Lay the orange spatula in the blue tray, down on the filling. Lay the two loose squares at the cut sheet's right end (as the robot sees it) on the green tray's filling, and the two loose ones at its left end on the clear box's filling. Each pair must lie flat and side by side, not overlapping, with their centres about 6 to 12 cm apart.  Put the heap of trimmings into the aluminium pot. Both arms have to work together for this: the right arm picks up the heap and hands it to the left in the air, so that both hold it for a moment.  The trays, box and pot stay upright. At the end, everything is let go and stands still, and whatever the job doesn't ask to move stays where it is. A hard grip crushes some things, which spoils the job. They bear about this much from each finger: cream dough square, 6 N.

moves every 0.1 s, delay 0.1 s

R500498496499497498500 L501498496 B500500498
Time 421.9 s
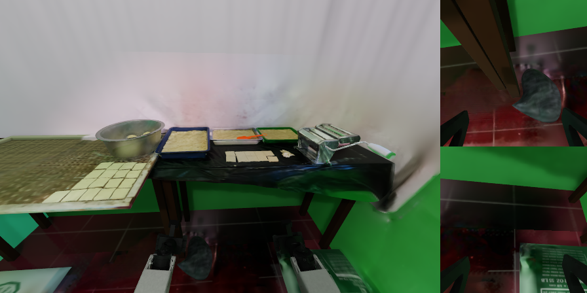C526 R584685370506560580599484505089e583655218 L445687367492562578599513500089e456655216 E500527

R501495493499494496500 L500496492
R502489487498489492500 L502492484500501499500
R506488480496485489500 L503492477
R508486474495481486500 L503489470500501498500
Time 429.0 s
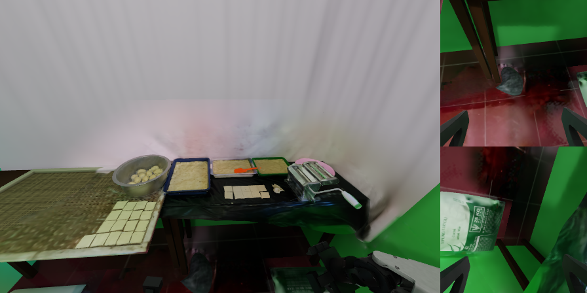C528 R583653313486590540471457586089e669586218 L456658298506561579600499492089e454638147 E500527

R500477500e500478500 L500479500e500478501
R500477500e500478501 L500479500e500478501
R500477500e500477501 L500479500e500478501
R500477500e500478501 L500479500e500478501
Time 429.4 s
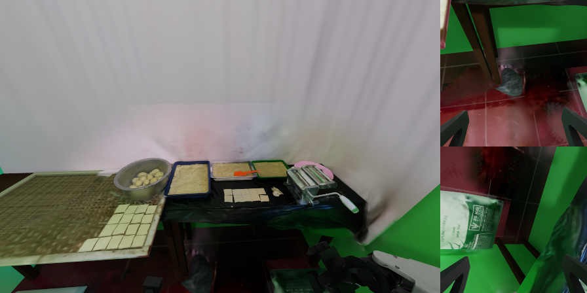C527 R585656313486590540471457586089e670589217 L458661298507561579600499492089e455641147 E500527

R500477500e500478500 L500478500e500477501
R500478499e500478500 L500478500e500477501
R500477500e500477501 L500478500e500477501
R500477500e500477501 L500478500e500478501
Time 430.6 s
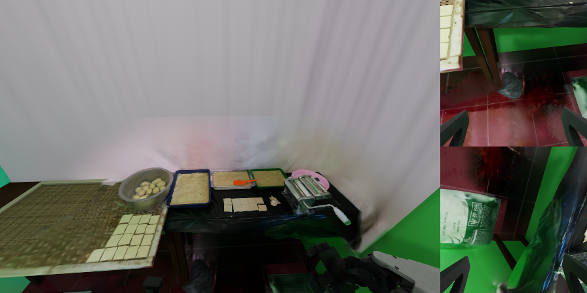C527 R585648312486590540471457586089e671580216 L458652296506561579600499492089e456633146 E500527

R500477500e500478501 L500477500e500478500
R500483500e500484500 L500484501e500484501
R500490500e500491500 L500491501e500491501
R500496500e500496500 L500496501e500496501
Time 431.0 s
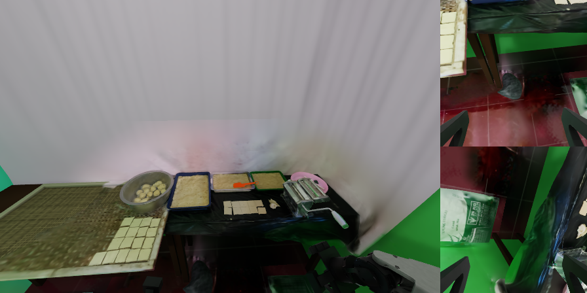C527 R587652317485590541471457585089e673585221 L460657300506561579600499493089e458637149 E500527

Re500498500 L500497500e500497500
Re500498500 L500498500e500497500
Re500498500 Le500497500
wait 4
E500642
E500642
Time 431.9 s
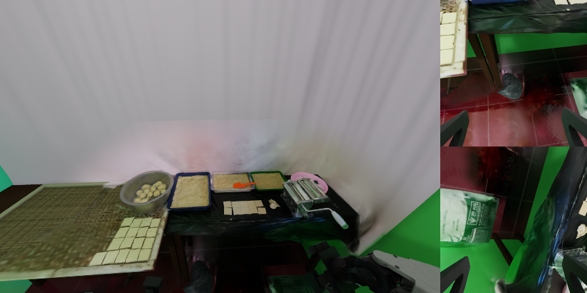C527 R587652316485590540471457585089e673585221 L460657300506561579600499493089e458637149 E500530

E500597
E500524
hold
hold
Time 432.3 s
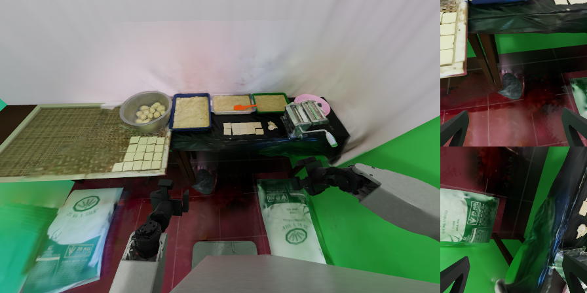C556 R584645311486590540472457586089e669578214 L457650296507561579600499491089e453630146 E500556

B504502500
B509505500
B513507500
B516509500
B517509500
B517509500
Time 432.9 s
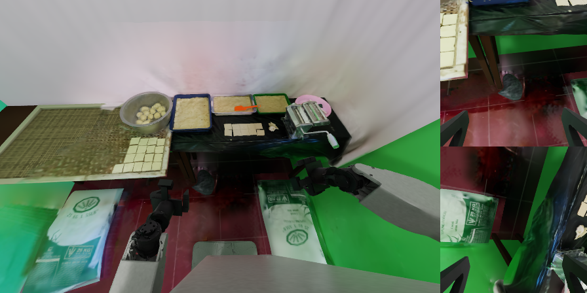C557 R584649310486590540472457586089e669581214 L457654296507562579600499492089e453634145 E500556

B517509500
B517509500
B517509500
B517510500
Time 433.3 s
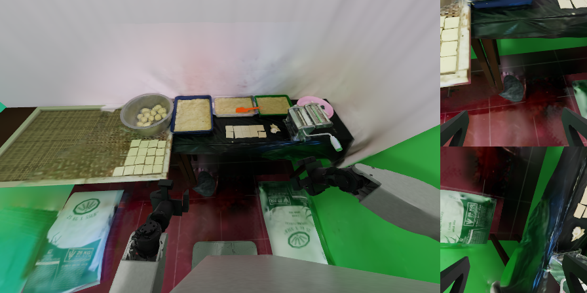C556 R588646315486590540472457586089e673578218 L461650300507562579600499492089e457631150 E500556

B518510500
B518510500
B518509500
B517509500
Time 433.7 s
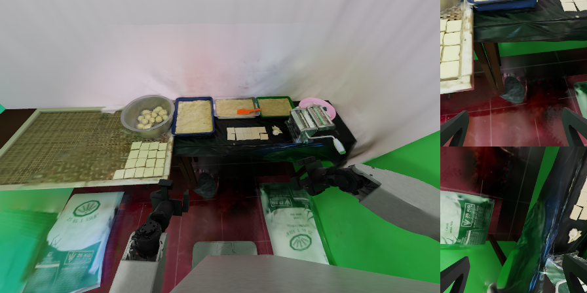C556 R587646314486590540471457586089e673578218 L460650299507562579600499492089e457631148 E500556

B517509500
B517509500
B517510500
B517510500
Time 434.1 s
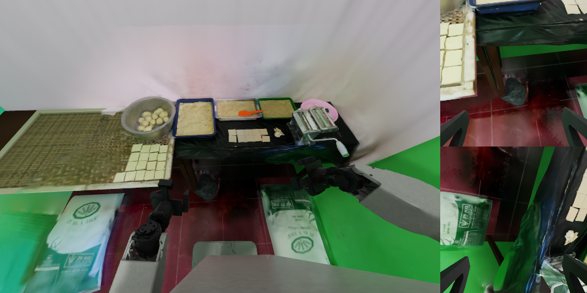C556 R583646311486590540472457586089e667579214 L455651297507562578600499491089e451631146 E500556

B517510500
B517509500
B518509500
B518509500
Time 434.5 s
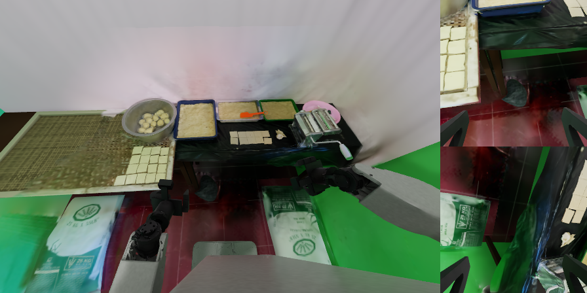C556 R586648310486590540472457586089e670581213 L459653295507562579600499491089e454633145 E500556

B518509500
B517510500
B517510500
B517510500
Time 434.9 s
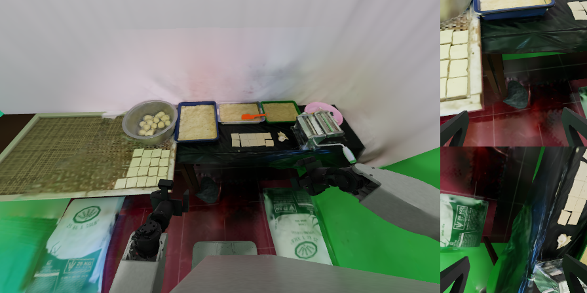C555 R584639313486590540472457586089e669572216 L457644298507562579600499492089e453624147 E500556

B517509500
B517509500
B517509500
B517509500
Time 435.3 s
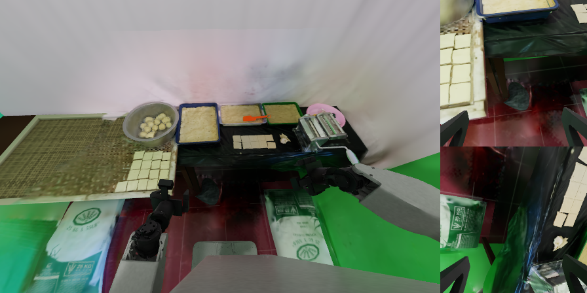C557 R586642310485590540470457585089e672574215 L459647294506562579600499493089e457627143 E500556

B518509500
B518510500
B518510500
B517510500
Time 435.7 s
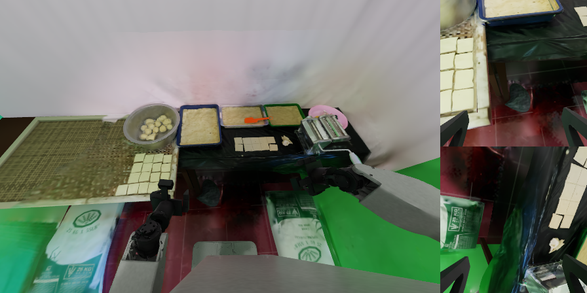C557 R587645315486590540473457586089e670577218 L459649302508562578600499491089e454630151 E500556

B517509500
B517509500
B517509500
B517509500
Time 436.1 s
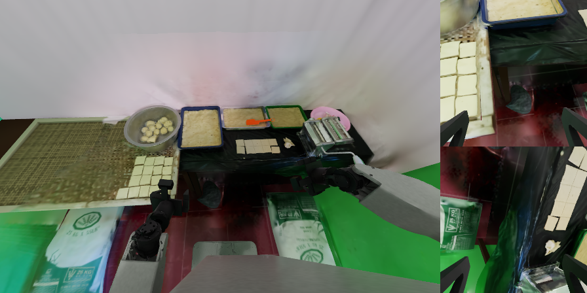C556 R583646308486590540471457586089e668578212 L456650293507562579600499492089e452631143 E500556

B517510500
B517510500
B518510500
B518509500
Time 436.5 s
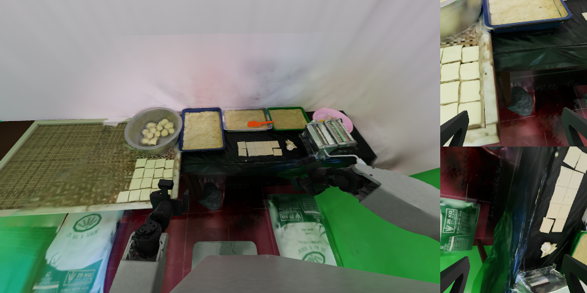C556 R586646313486590540472457586089e671578216 L459650298507562579600499492089e455631148 E500556

B518509500
B517509500
B517509500
B517510500
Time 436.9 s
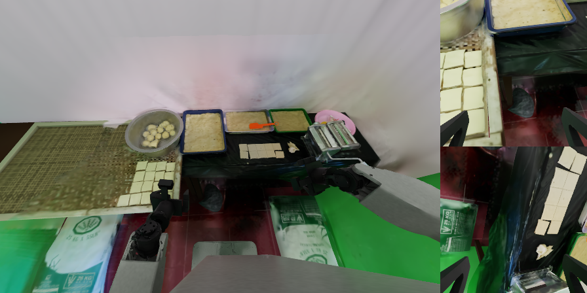C556 R586644313486590540471457586089e672577217 L459649297507562579600499492089e456629147 E500556

B517510500
B517510500
B517509500
B517509500
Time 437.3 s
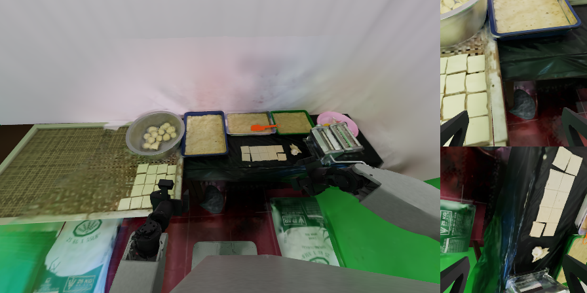C556 R589647312486590540472457586089e673579215 L461651297507562579600499492089e458632147 E500556

B517509500
B518509500
B518509500
B518510500
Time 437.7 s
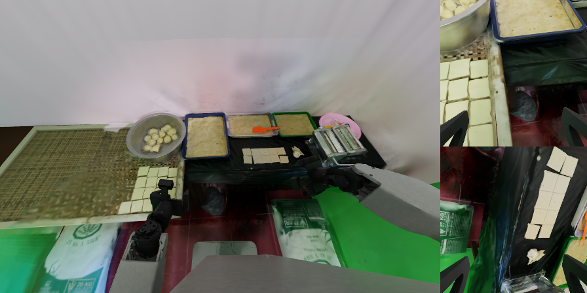C556 R586646311485590540471457586089e671579215 L459651295506562579600499492089e456631145 E500556

B517510500
B517510500
B517509500
B517509500
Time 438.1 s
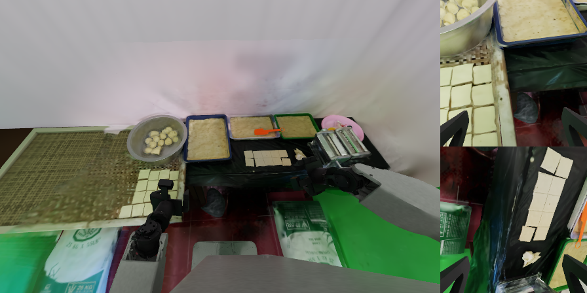C555 R582644315485590540470457585089e669577221 L455649298506562579600499493089e454629148 E500556

B517509500
B517509500
B517510500
B518510500
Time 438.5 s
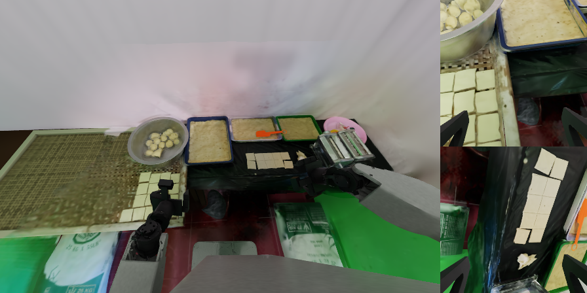C556 R586645314486590540472457586089e670578217 L459650299507562579600499491089e455630149 E500556

B518510500
B518509500
B517509500
B517509500
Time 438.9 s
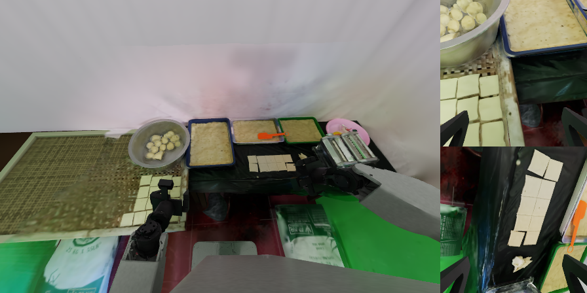C556 R584648313486590540472457586089e669581216 L457653298507562579600499491089e453633148 E500556

B517509500
B517510500
B517510500
B517510500
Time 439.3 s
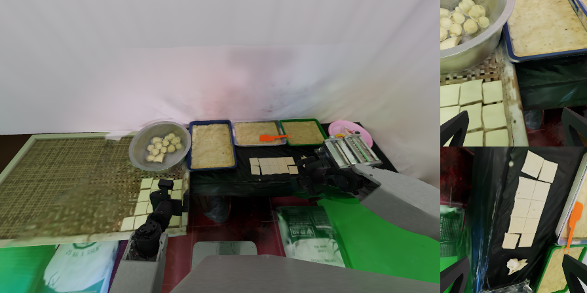C556 R587647311486590540472457586089e672580215 L460652297507562579600499491089e456632146 E500556

B518509500
B518509500
B518509500
B517509500
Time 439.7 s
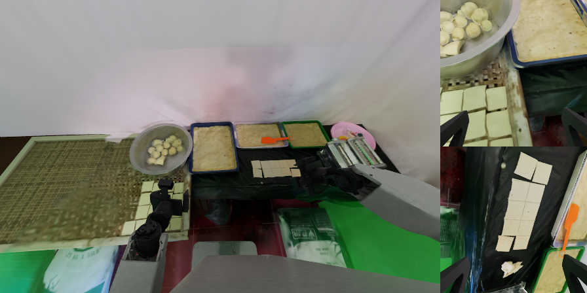C556 R581644314486590540472457586089e666577217 L454649299507562579600499492089e450629149 E500556

B517510500
B517510500
B517510500
B517509500
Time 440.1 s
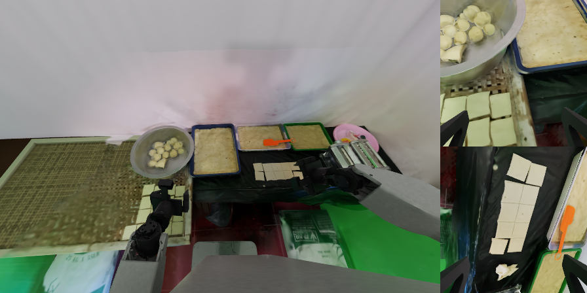C556 R585644316486590540472457586089e670577219 L458649301507562579600499491089e454629151 E500556

B517509500
B517509500
B517509500
B518509500
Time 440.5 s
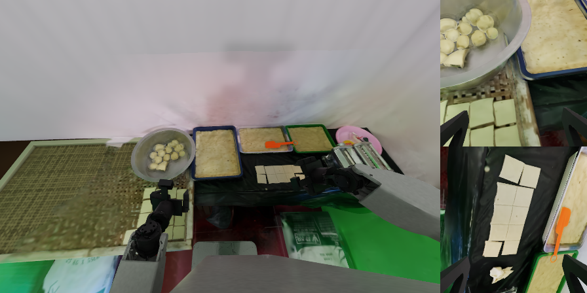C556 R585648313486590540471457586089e670581217 L458653297507562579600499492089e455633147 E500556

B518510500
B518510500
B517510500
B517509500
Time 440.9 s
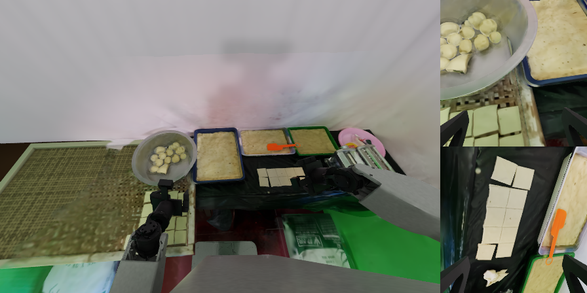C556 R588651311486590540472457586089e673584214 L461656296507562579600499492089e457636145 E500556

B517509500
B517509500
B517509500
B517510500
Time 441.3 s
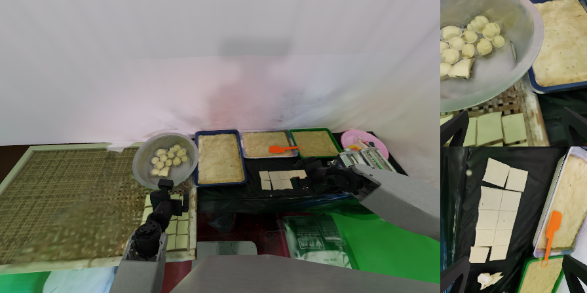C556 R585644311487590541474457586089e668577212 L458649299509562578599499489089e451629149 E500556

B517510500
B513507500
B509505500
B505503500
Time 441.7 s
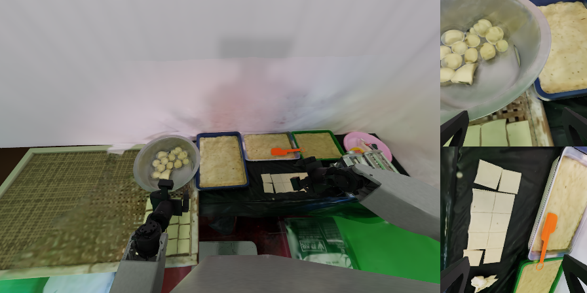C556 R587646312486590540471457586089e672578216 L460651296507562579600499492089e457631146 E500556

hold
hold
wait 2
R503501506499501499500
R505504512497502499500
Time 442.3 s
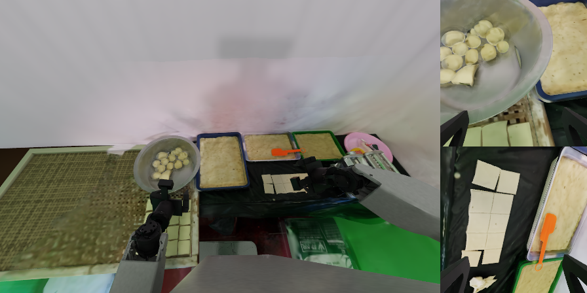C556 R587646311486591540471458586089e672580216 L460651296507562579600499492089e457631146 E500556

R509506525496504500500
R506503523498504500500
R509504529497505500500
R510508531494505499495
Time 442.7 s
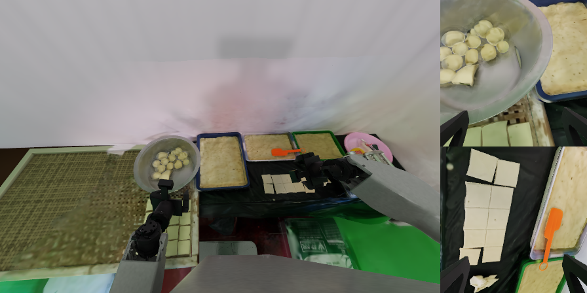C556 R590649317489593535474463589089e669587218 L460651296507562579600499492089e457631146 E500556

R511506533496505499495
R509505536497505500492
R507504526496503500492
R512507534496505499492
